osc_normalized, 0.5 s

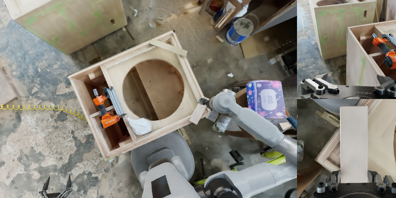R 286 -409 775, 0 0 -100, 81 59 0, 55. L 296 457 954, 76 -29 -58, -36 -93 0, 101. Camera 419 -96 1807, 4 -2 -100, -43 -90 0

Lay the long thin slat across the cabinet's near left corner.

[-0.007, 0.002, 0.063, -0.006, -0.001, -0.006, -0.46, 0.000, 0.000, 0.000, 0.000, 0.000, 0.000, -1.00]
